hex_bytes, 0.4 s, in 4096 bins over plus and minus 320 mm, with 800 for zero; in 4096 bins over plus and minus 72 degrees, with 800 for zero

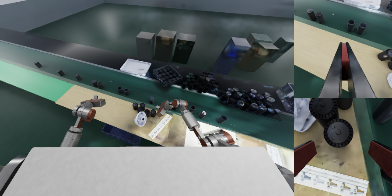R 104 893 475, -40 88 23, 49 -1 87, 84. L -421 711 493, -1 68 74, 100 -2 3, 0. Base. Camera 1005, 0 81 59, 100 0 0

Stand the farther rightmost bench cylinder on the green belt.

8137D68868057FD80A000800800800800800800FFF800800800
